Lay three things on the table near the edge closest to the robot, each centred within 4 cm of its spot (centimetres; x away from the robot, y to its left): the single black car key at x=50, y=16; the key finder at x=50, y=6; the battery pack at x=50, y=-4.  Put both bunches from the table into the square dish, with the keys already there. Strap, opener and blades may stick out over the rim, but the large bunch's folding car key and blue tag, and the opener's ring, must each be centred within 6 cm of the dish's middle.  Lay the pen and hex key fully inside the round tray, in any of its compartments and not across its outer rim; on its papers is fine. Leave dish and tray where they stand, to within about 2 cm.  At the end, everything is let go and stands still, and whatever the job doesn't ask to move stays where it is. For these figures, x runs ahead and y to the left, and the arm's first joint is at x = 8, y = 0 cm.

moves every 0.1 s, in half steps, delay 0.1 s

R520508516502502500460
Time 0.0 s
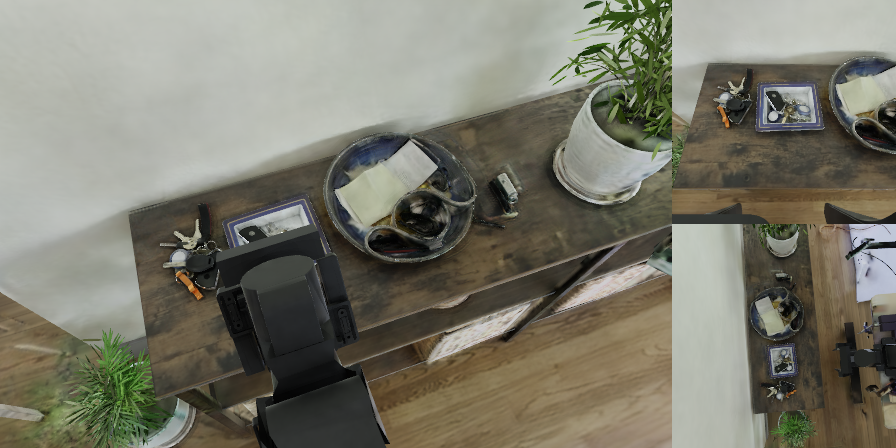C561 R483640295477569569594498533074

R539514529504506501460
R561524545506508501474
R569538549504506499500
R565554548503502496509
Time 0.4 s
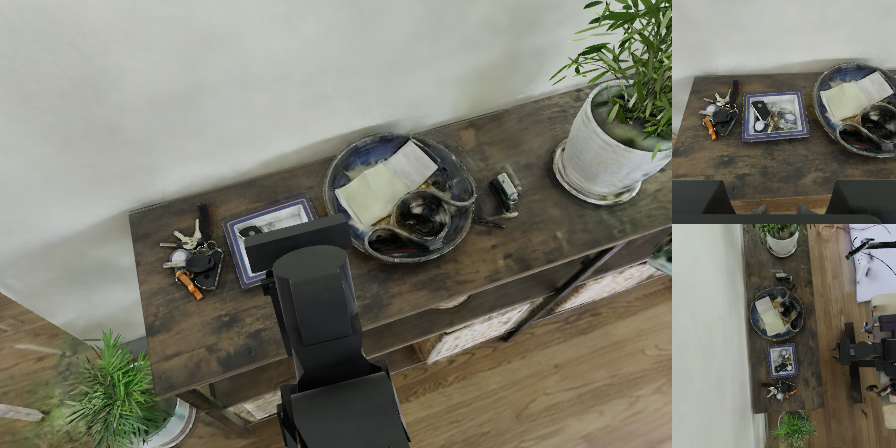C561 R490638300481565574596498527030

R560564549498500498500
R560568553498500498500
R561570556498500498500
R540562538
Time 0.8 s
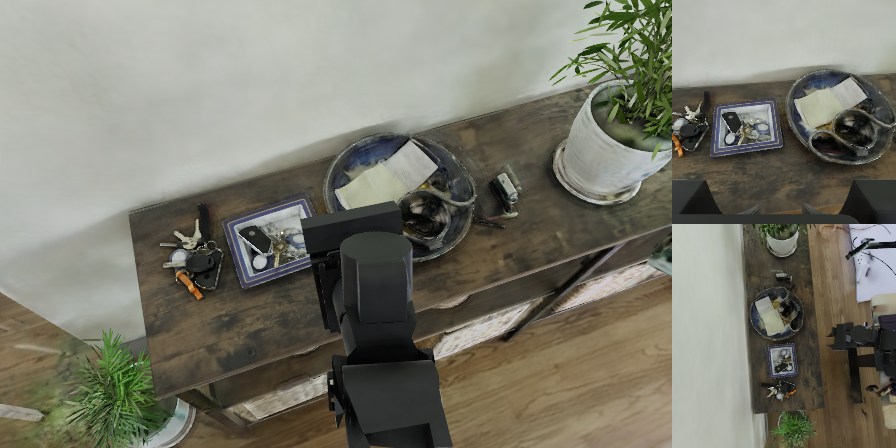C561 R502641308485561578598497521034

R540560538496498499500
R546560541498498500500
R561568547498502500500
R547566535
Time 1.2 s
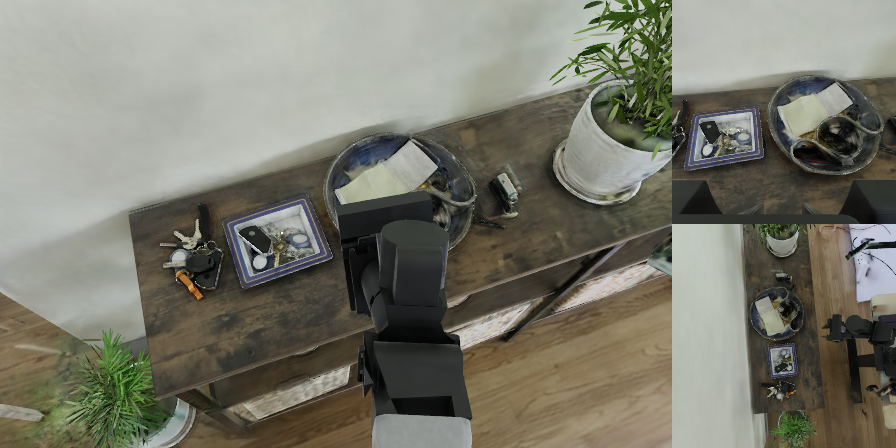C561 R510644315488558581598496518034

R543566534494500499500
R546566539496500501500
R561570545498502502500
R549562533
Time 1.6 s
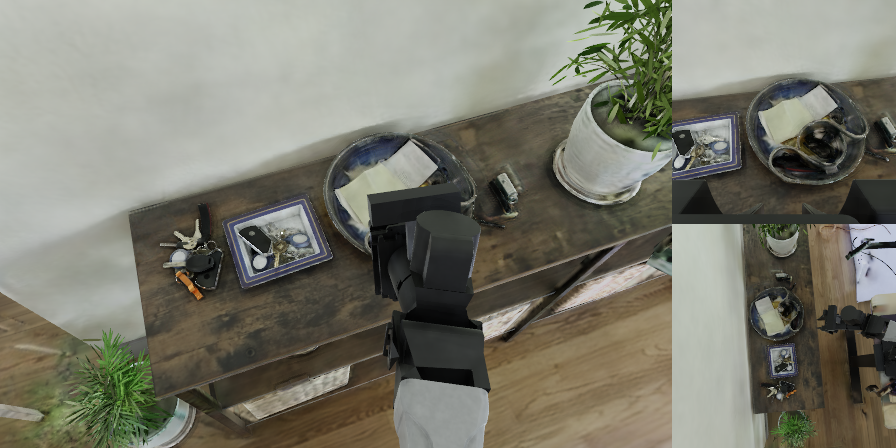C561 R519648322491556582599496514034

R547556535498500500500
R548550541500500500500
R562554552502502500500
R551548542
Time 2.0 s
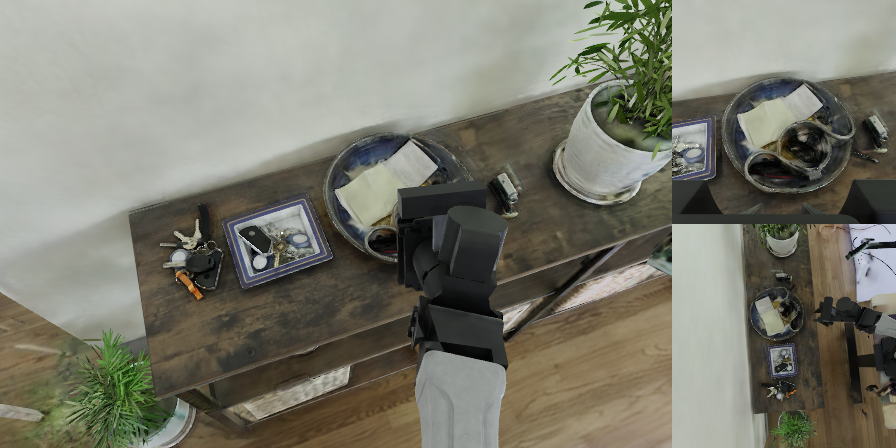C561 R527653327494555583599496510034

R551538544502502500500
R552532550506502499500
R564534560508504499500
R551538542
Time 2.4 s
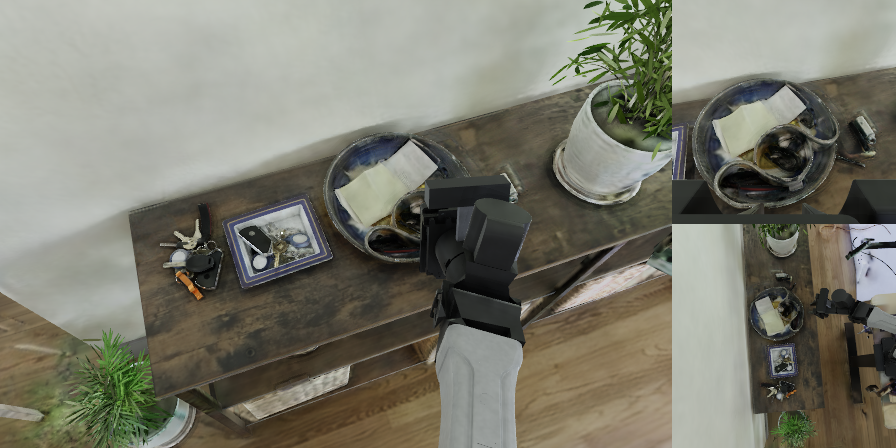C561 R536657334497553585600496506034

R552544540502502500500
R553542544502502500500
R567544557506504501500
R554542540
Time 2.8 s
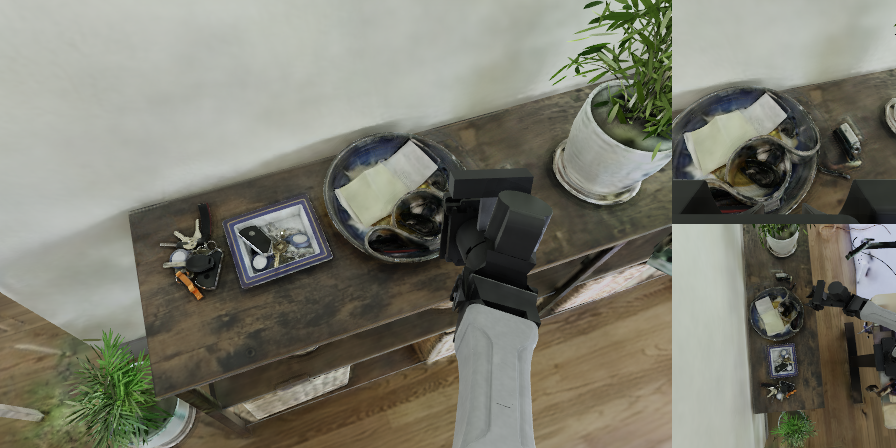C561 R545660341500550587600496502034

R552548538502504502500
R553548542502504502500
R564548554504504503500
R572556553504506503500
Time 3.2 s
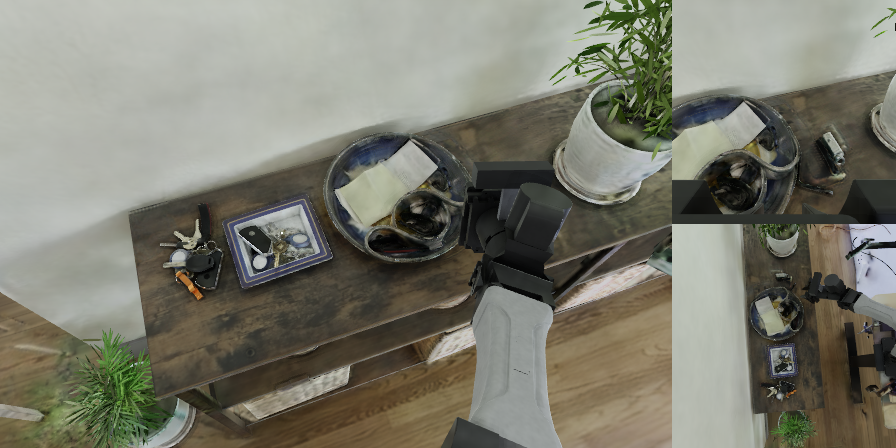C561 R553662348504546589600495498034

R574562550501508504500
R567560544501508504500
R558556541501506506500
R549554535501506506500
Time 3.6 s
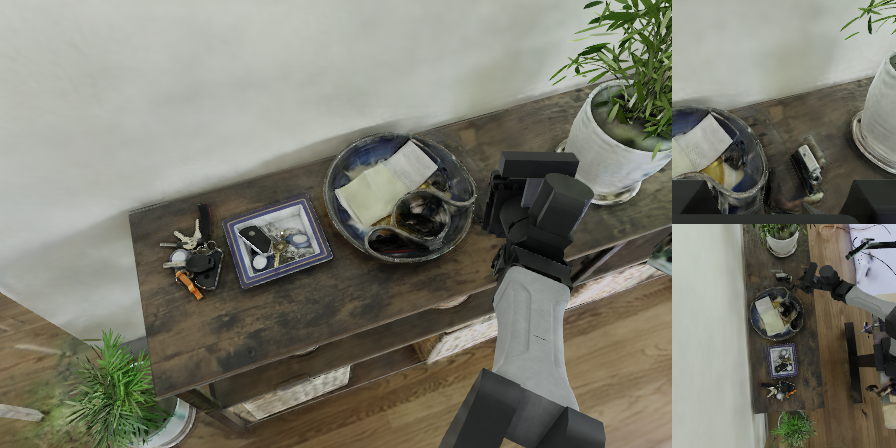C561 R565666356508543590600495493034

R541552530501504506500
R529550519499502508500
R524552512497502508500
R522552512495502507500
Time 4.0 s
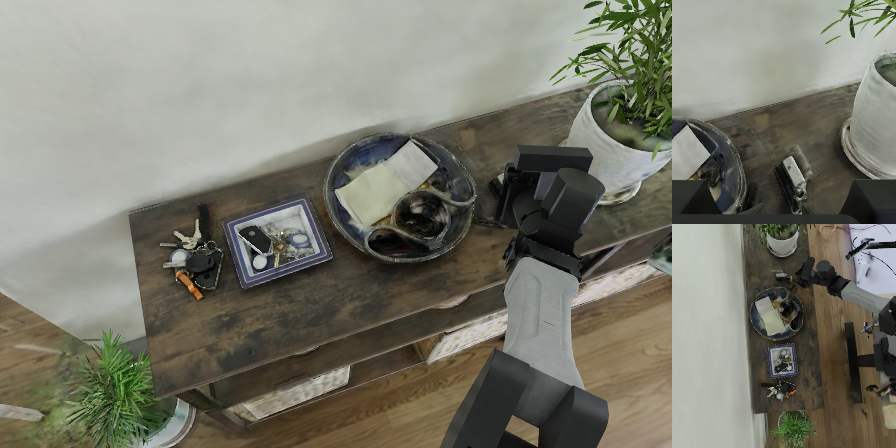C561 R571667361511540591599495491034

R522552512495502507500
R519554509495502507500
R518560503493502507500
R518560503493502507500
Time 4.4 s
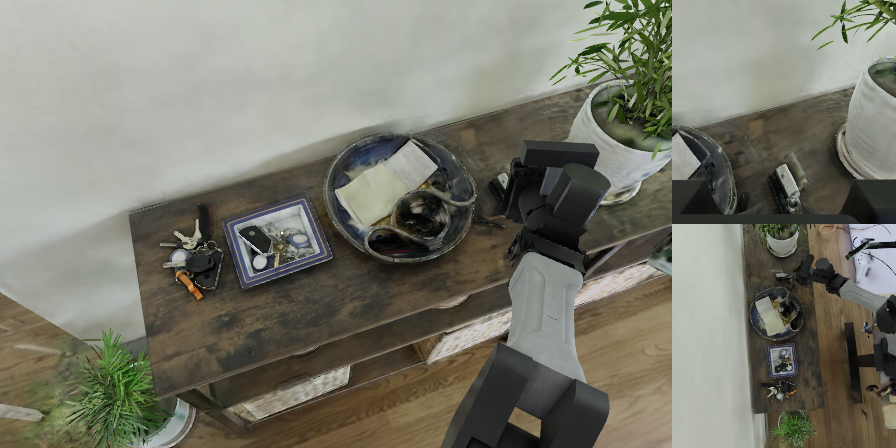C561 R574667363512538592599495489034

R517560505493502507500
R518556503493502507500
R516556503493502507500
R512556500493502507500
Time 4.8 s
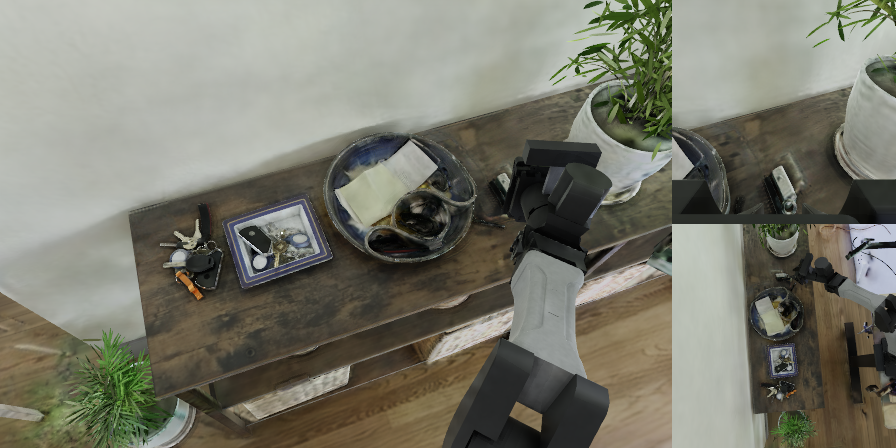C561 R575668364512538592599495489034

R509556497492502509500
R507558495492500509500
R507556495493500507500
R507556495493500507500
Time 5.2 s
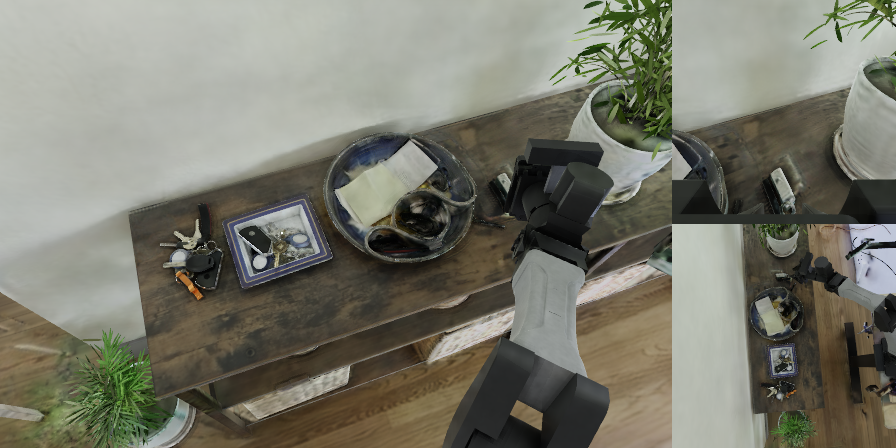C561 R576668365512537592599495488034

R507558495491500506500
R505554495491500506500
R501536494493500505500
R498512498
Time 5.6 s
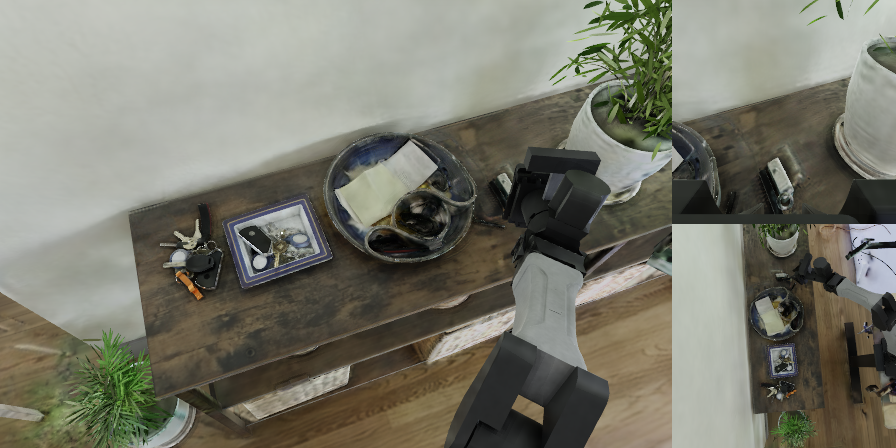C561 R577675364512540591599497488034

R496494499
R496494499
R496494499
R496494499
R498494500
R498494500
R498494500
R498494500
R498494500
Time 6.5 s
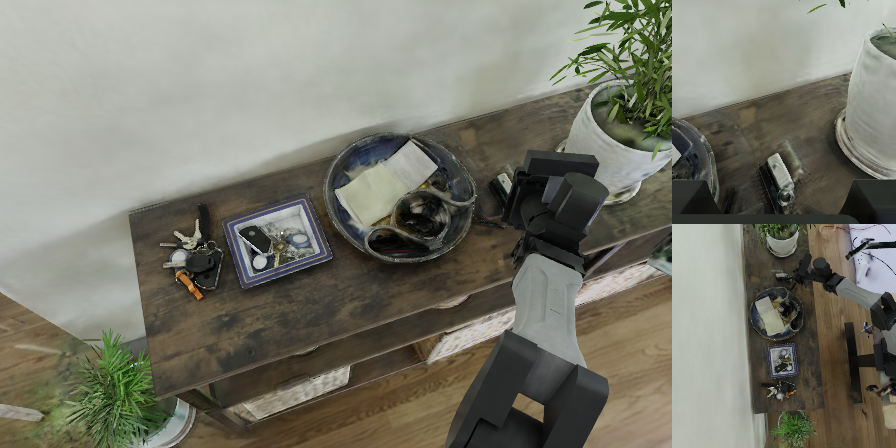C561 R577676364512541591599498488034

R498494500
R498494500
R498492500
R498492500
R498494500
R500492500
R500494500
R500498512500496498500
R499502526500490498500
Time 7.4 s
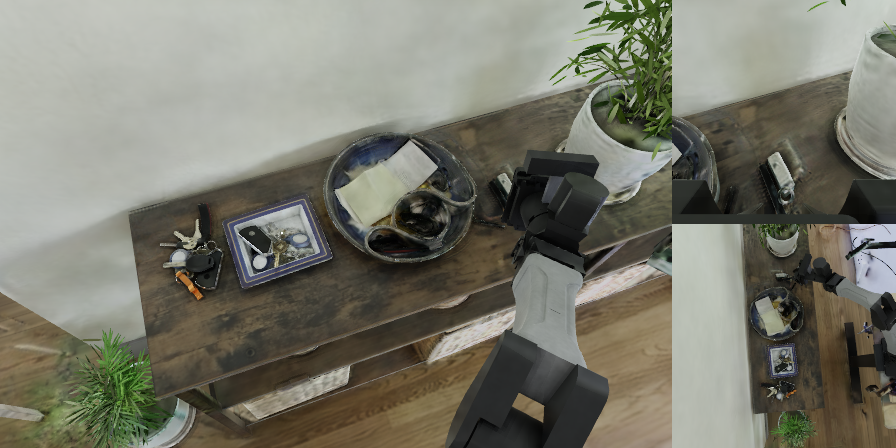C561 R577676364511541590599498488034

R502508543502484498500
R503534553500478498500
R498576546490476500500
R491608537481476503500
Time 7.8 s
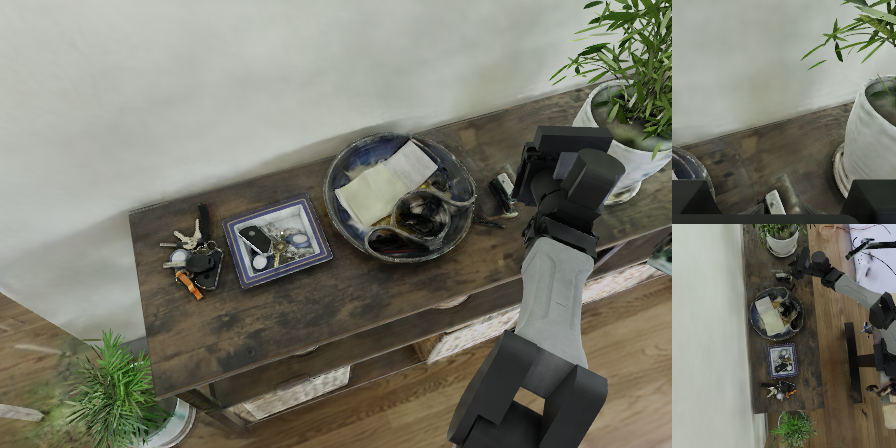C561 R579665372507533594600495494034

R487616528479478504500
R488604524481478503500
R489592516486480501500
R492584511487482502500
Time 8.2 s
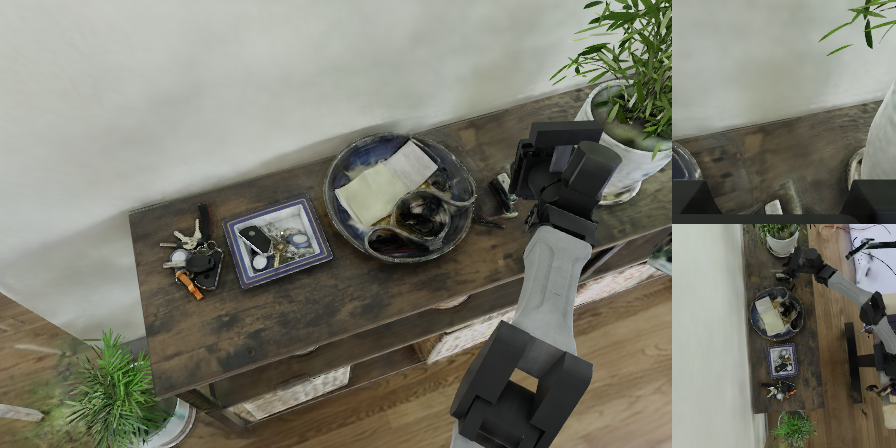C561 R579672379499536593600495503034

R491584505486488501500
R491588503485492503500
R492586499485494503500
R495586495485496503500
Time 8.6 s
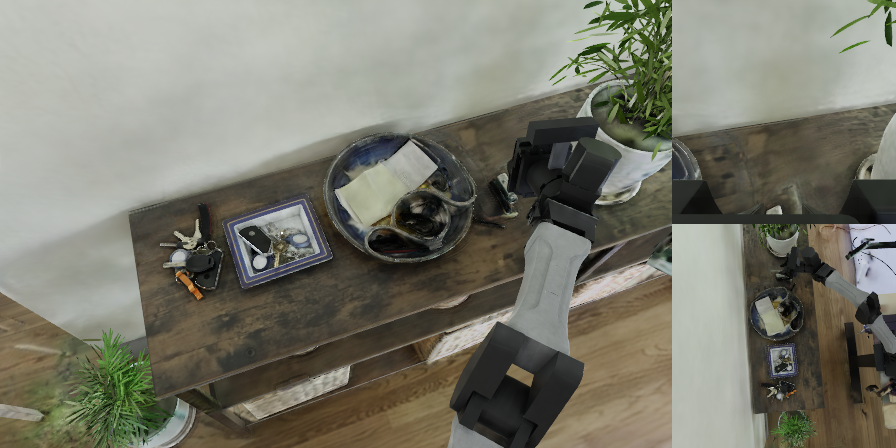C561 R578674381495537593600495508034

R497586495487496504500
R496582497487496504500
R498582498489496502500
R496580497489496502500
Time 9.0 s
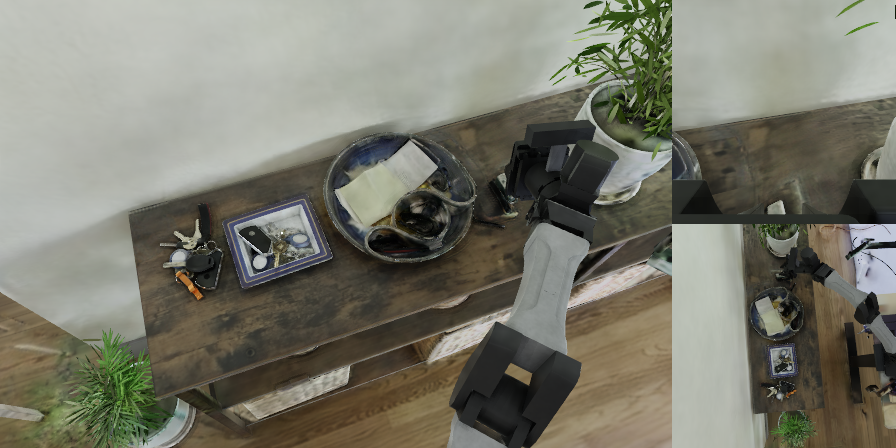C561 R578677381494539592600496508034

R495578495489496502500
R497578495489496502500
R497578495489496502500
R497576495489498502500
R497574495489498502500
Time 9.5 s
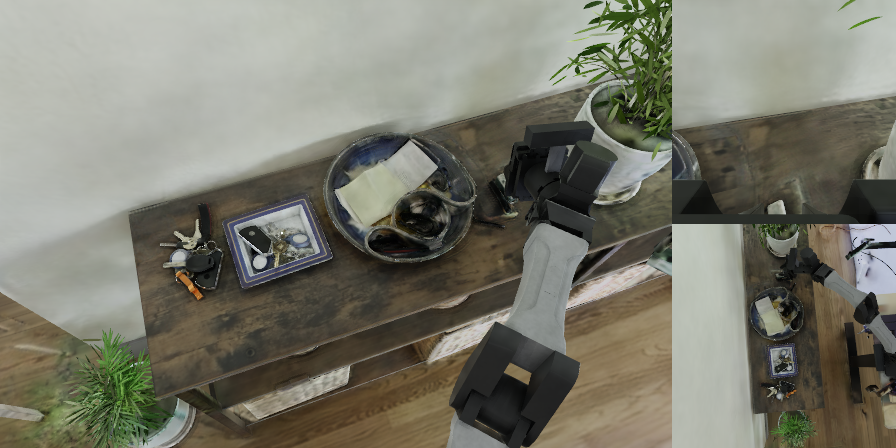C561 R578678381493539592600497509034

R497572495489498502500
R499566494491498503500
R499546496494498501500
R498516498
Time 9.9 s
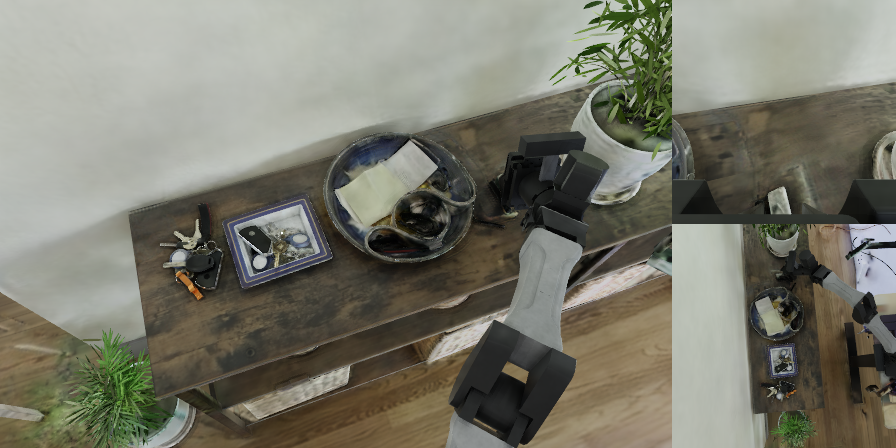C561 R578686380492543590600498509034

R498496502
R500492500
R500492500
R500492500
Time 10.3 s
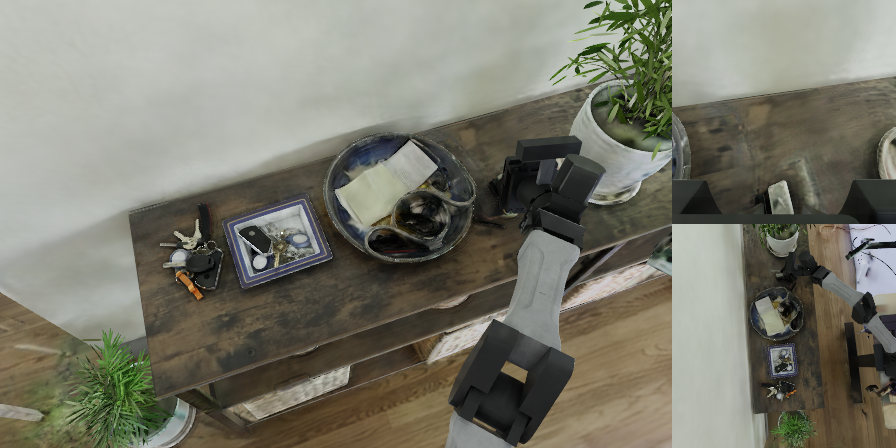C561 R578688380492544590599498510034

R500492500
R500490502
R500488502
R502488502
R502488502
R502488502
R502488502
R502488502
R502488502
R502488502
R502488502
R502488502
R502488502
R502488502502500498466
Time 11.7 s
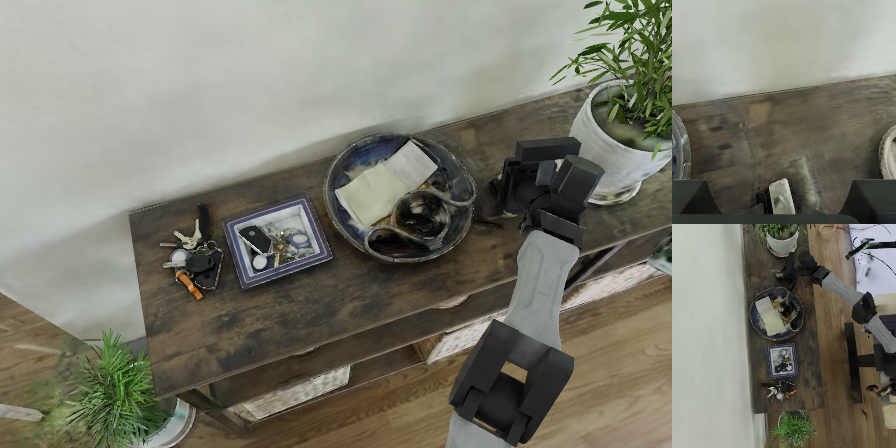C561 R577689379491544589599499510034

R502488502502500500466
R500490502502500500481
R500490500500500500484
R500490502500500500484
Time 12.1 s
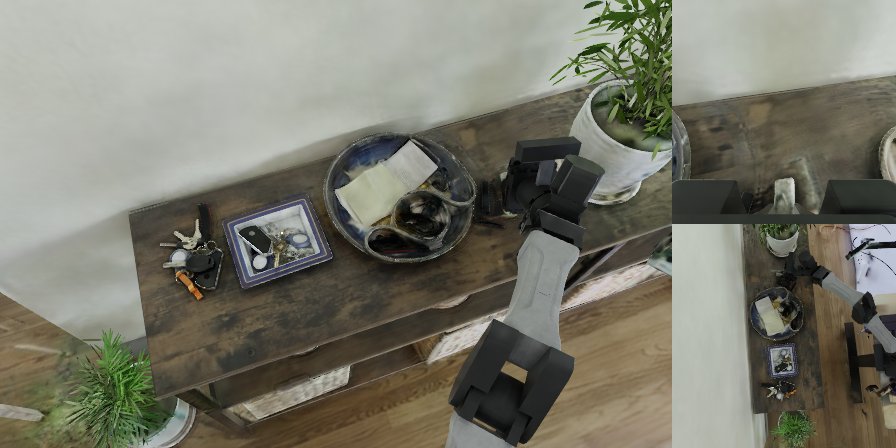C561 R577688380491544590599499510016

R500490500500500500484
R502492500
hold
hold
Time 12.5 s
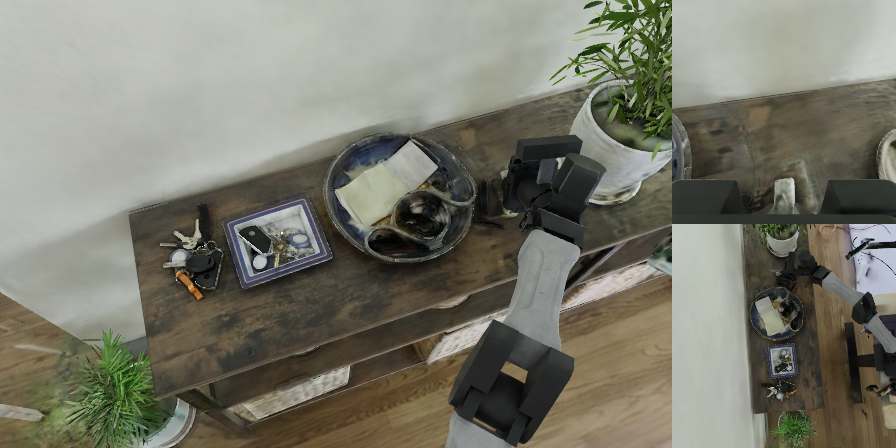C561 R578687380492543590599498510016

R498504498
R498510498
R498512498
R498508498
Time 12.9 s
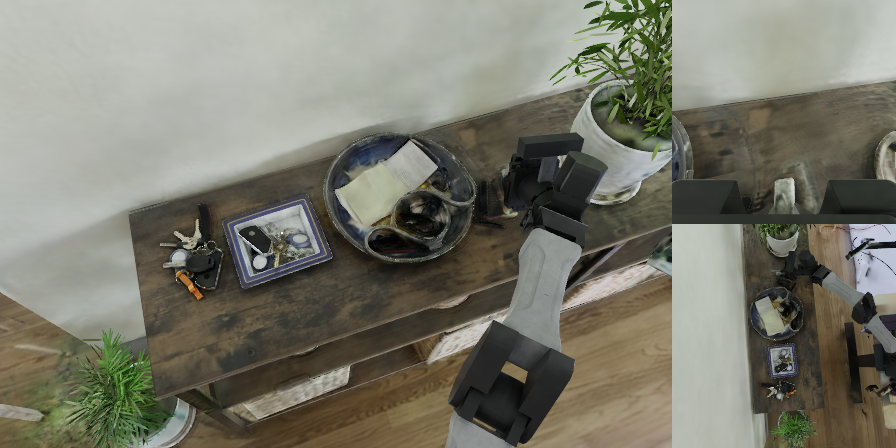C561 R578686380492543590599498510016

R500510500
R498512500
R500512500
R500512498
R500510498
R498512500
R498512500
R500512498
R500510498
R500510498
R498510500
R498510500
R500510500
R500510498
R500510498
R500510500
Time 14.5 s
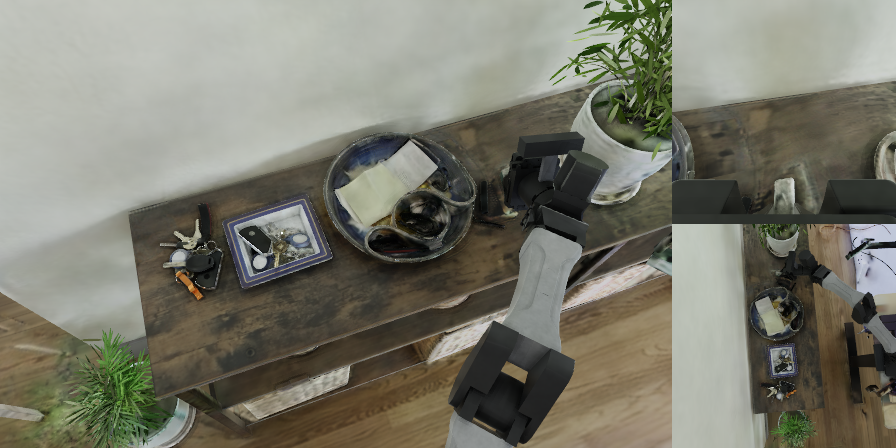C561 R578686380492543590599498510016

R500506500
hold
hold
R502462502507502497490
R501420504514502492490
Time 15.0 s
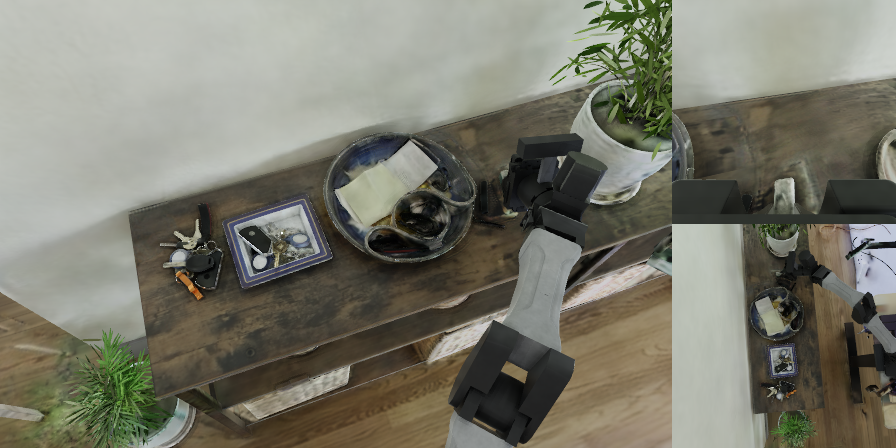C561 R577687380491544589599499510016

R503380505520504491490
R505330505524506488490
R509332508525506486490
R510348510525506486490
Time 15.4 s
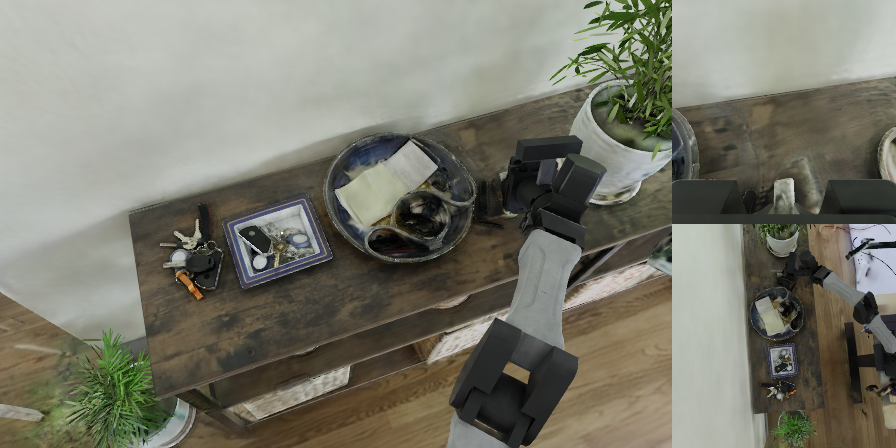C561 R577684379491543590599498510016

R507332505527506485490
R502320498529508485490
R500344498524508488490
R487338492526510488490
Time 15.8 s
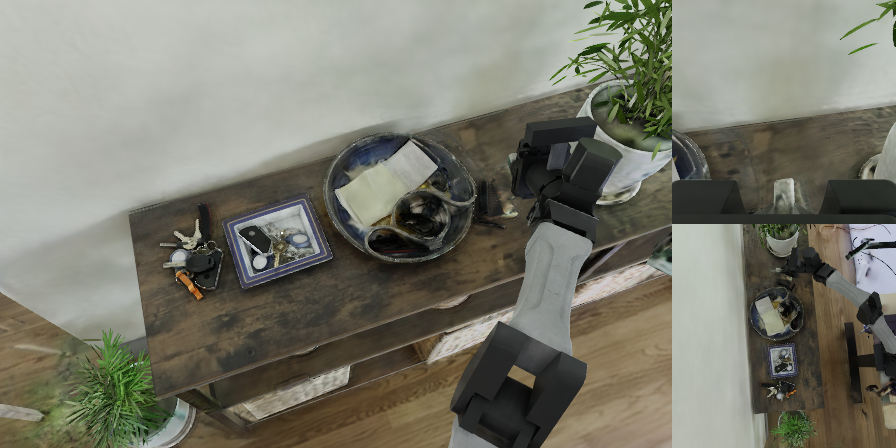C561 R577671379493537593599494510016

R476342486526510488490
R452366471521512494490
R439378469523514494490
R429396465521514496490
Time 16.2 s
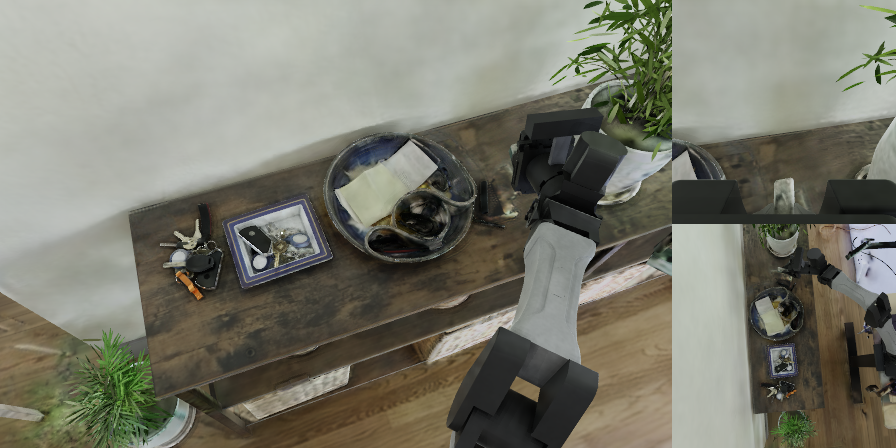C561 R572662375495534594599493508016

R429406465521516498490
R448412472521516496490
R452418471521516498490
R451420467521518498490
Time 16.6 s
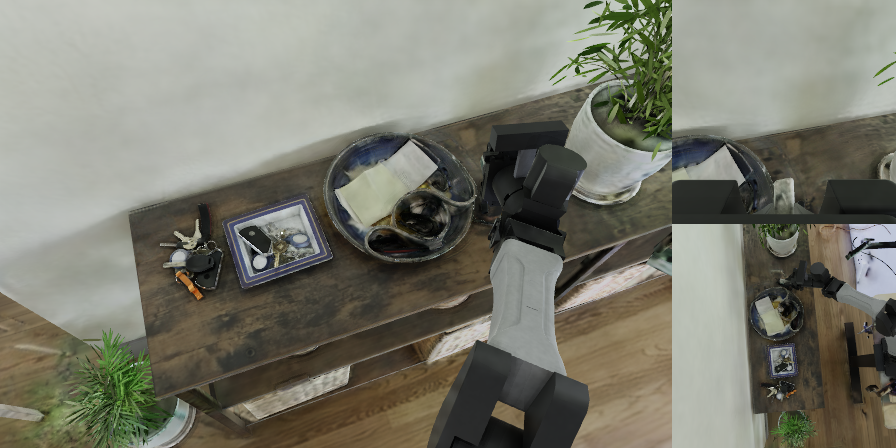C561 R559661368497533594600494505016

R444426460520518500490
R436426460520518500490
R436424462520518502490
R438426462520518502490
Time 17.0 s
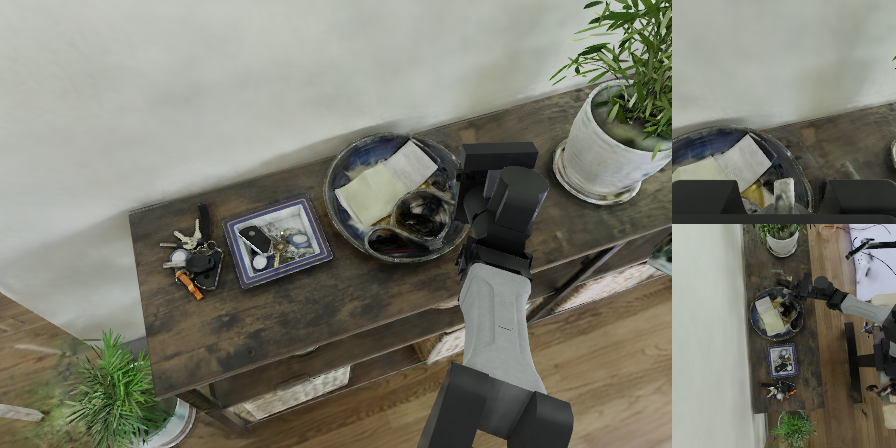C561 R548663361500534594600496501016

R462426475520518500490
R464432473518518501490
R459438468518520501490
R447446458515520505490
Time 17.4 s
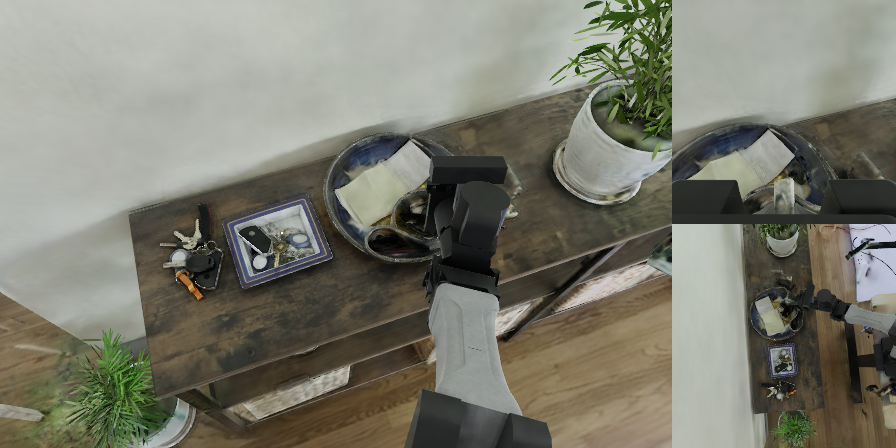C561 R538663356503533594600498498016

R457442470516516503490
R456440472518516503490
R459442468518518503490
R449450456515520505490
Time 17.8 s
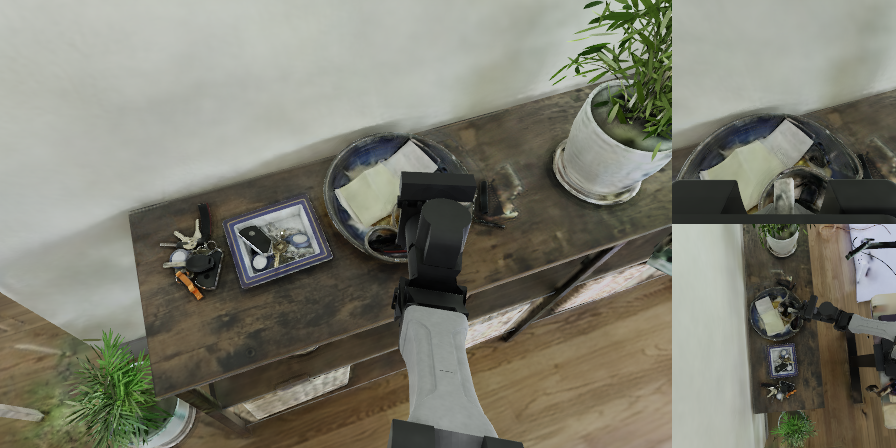C561 R528664350505533594600500495016

R457448468515516505490
R457450470515518505490
R459454466515520505490
R450462459513522506490
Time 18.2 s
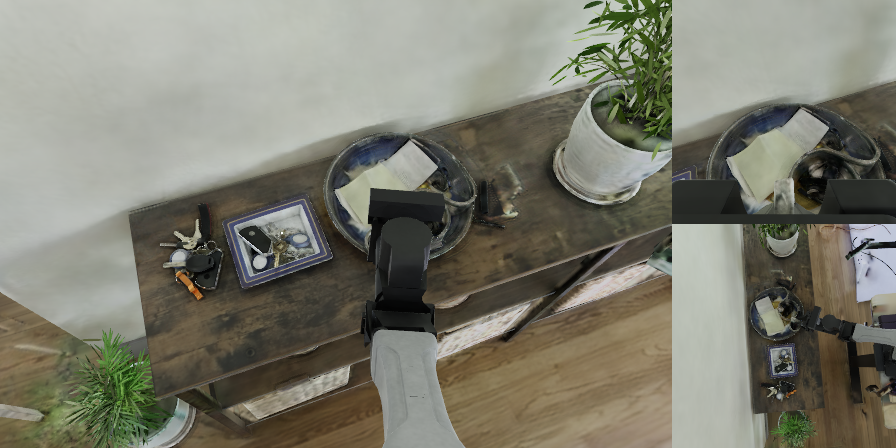C561 R518665343507534594600502491016

R459460468513518506490
R461462471513518506490
R463466467513520506490
R455474457513522506490
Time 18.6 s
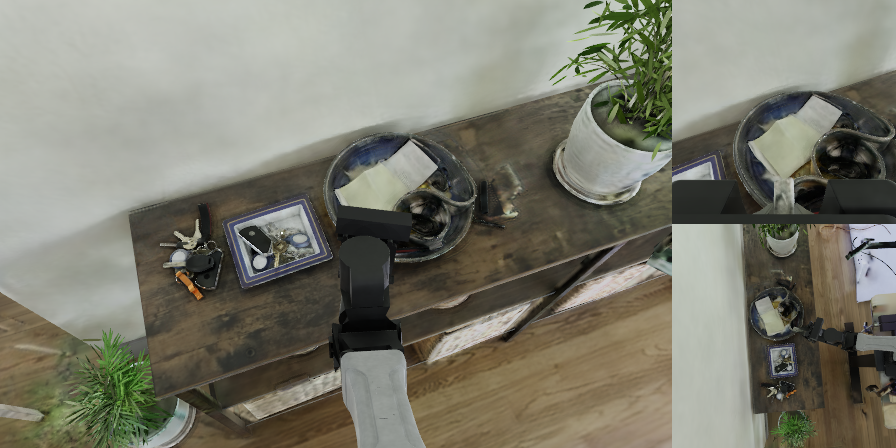C561 R508668338510536593599503488016

R459470466513518506490
R459472468513518506490
R463474469513522508490
R456480462513522508490
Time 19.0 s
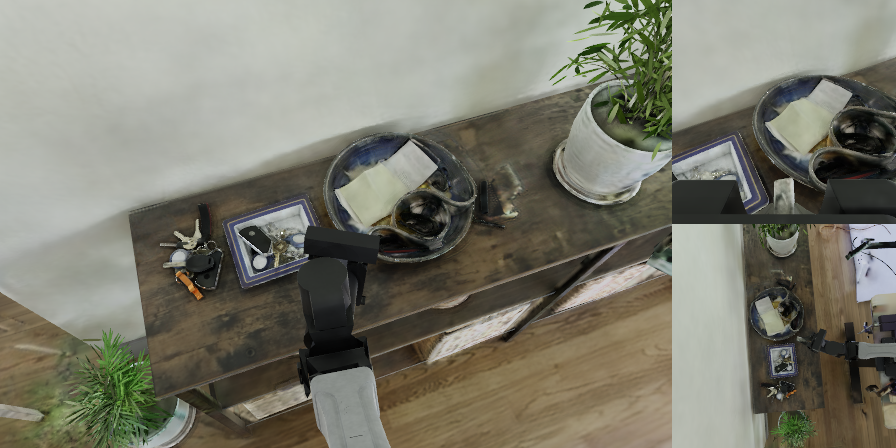C561 R498672331512538592599504485016

R461476469513520508490
R465486469513520508490
R473492471513522508490
R477498471511522506490
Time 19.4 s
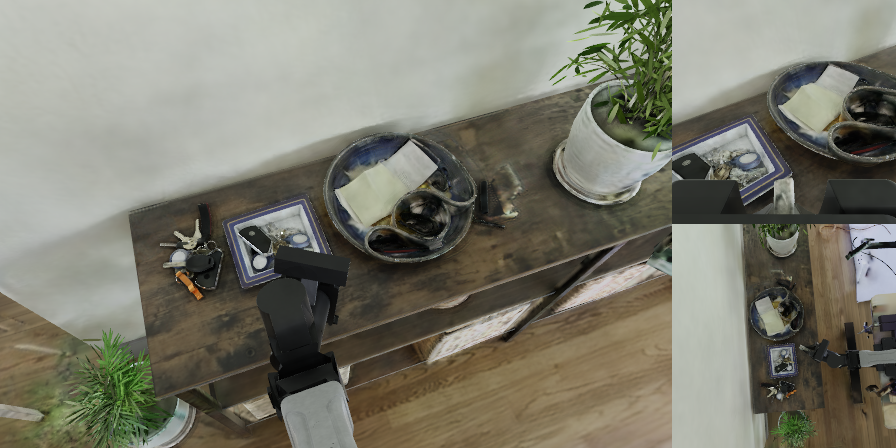C561 R489676325515538591598506481016

R481510478504518503490
R496518487500516498490
R507526493497516495490
R509520495497512495490
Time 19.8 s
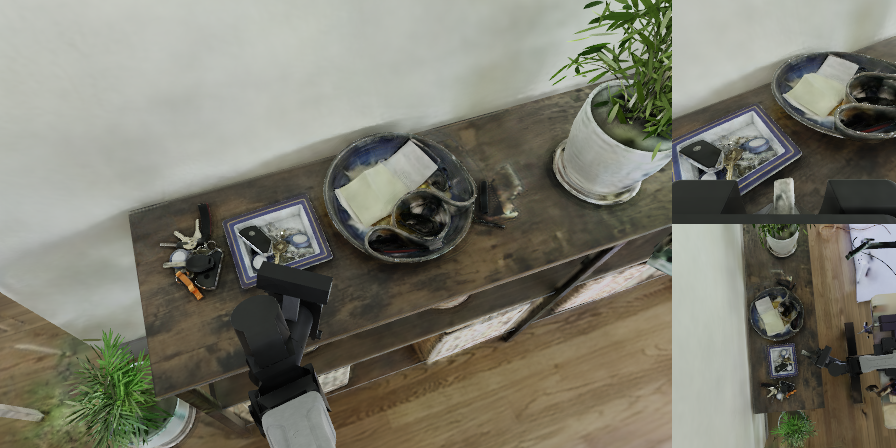C561 R485680321518539590597505478016

R507514495498510498490
R507510497498508498490
R507512497498508498490
R505512497499508496490
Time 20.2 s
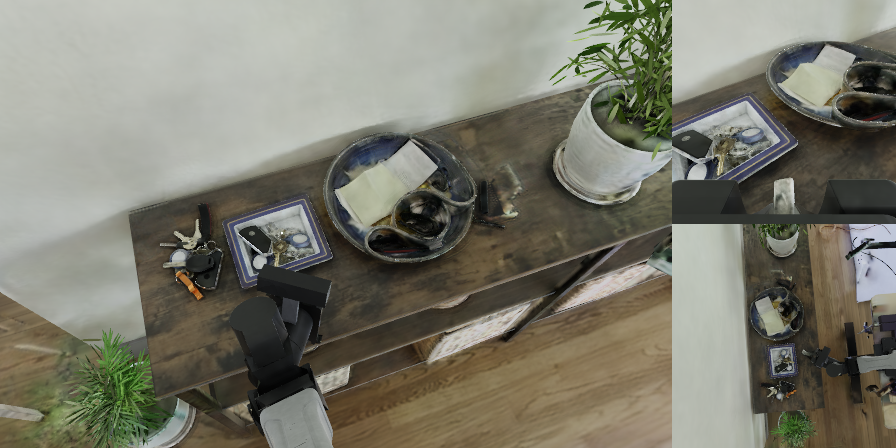C561 R485683321521542589597503476016

R505510497499508496490
R504508499498508498490
R506504499500506498490
R506502501500506498490
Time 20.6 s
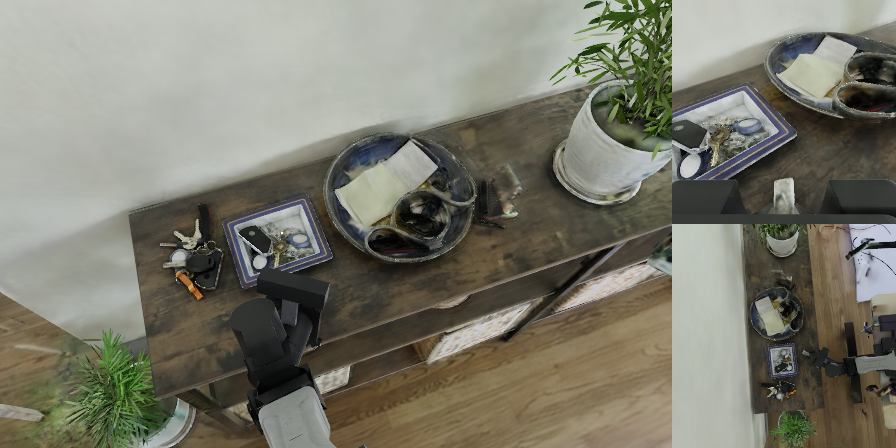C561 R485687320521544587597501476016

R506500501500506498490
R506500501500506498490
R506496501502506498490
R506492503502506498490
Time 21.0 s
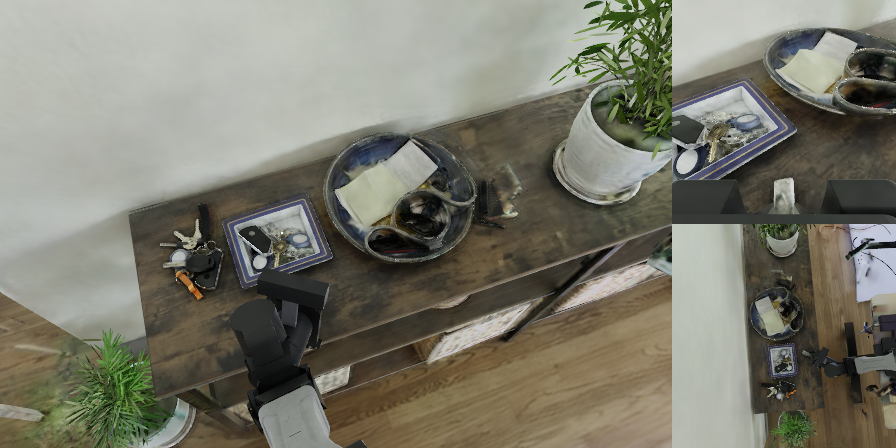C561 R485688320522545587597500476016

R506492503502506498490
R506492503502506498490
R506492503502506498490
R504492503502506498490
R502492502
R500494502
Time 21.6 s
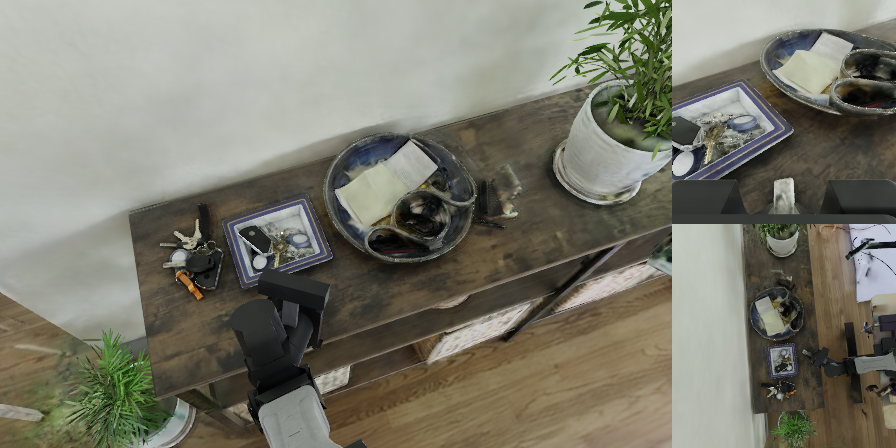C561 R486688320524544587597500474016

R498494502
R497496504
R497496504
R497496504
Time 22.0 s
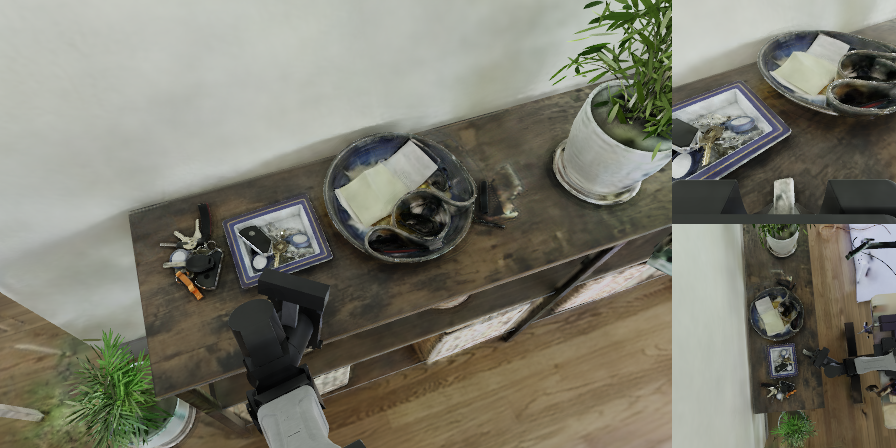C561 R486687320525544587596500473016

hold
hold
hold
hold
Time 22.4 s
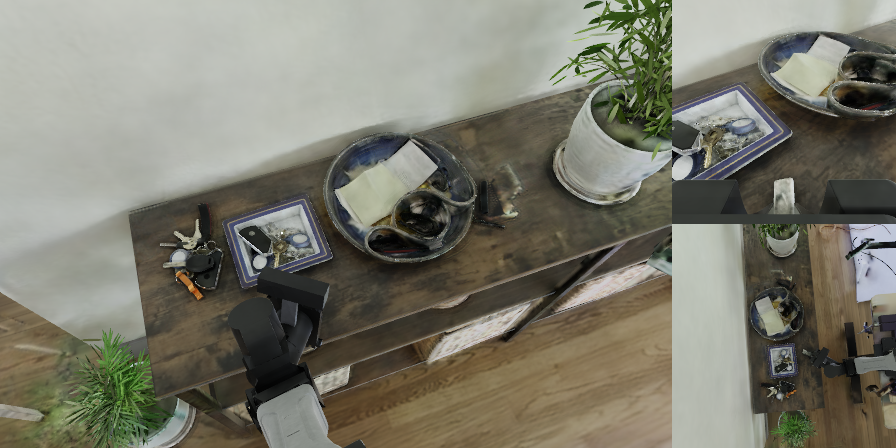C561 R486687320525544587596500473016

hold
R498500500500500500515
R498500500500500500515
R498500500500500500515
hold
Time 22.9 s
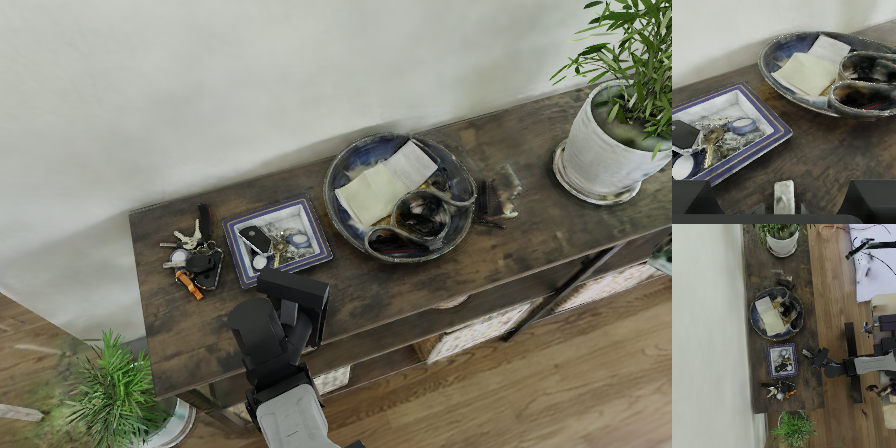C561 R486687320525544587596500473032

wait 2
R500476502506500503500
R499448504513500506500
R499416508520500512500
R498386512530500515500
R524392523526496515500
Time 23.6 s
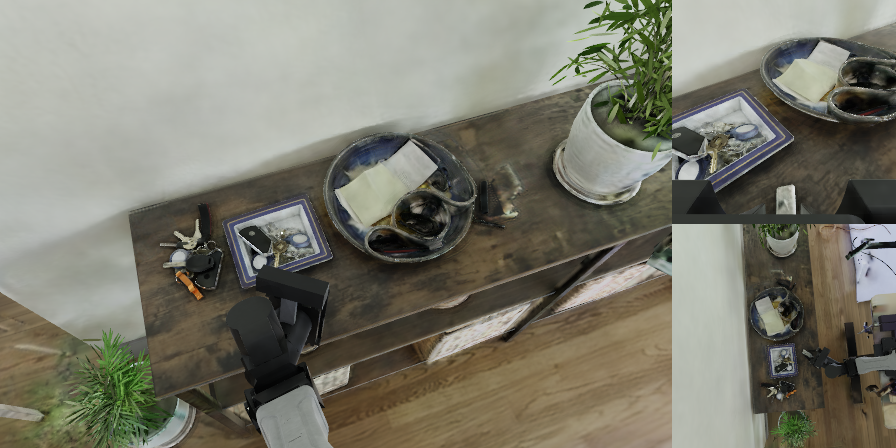C561 R486683321524541588596503473031

R551418531516494511500
R554450530507492505500
R563470534500488502490
R557478535496482499490
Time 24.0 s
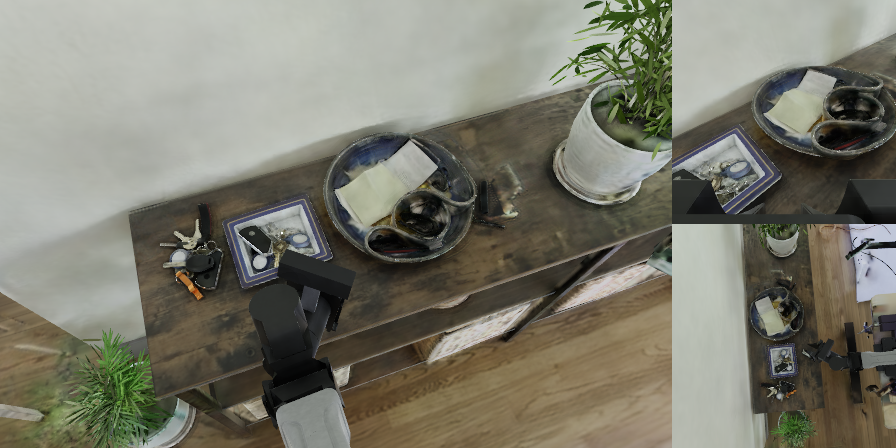C561 R493673325524536590595509471027

R564482538494478499500
R546484526496480499500
R544494524492478497500
R544504526489476496500
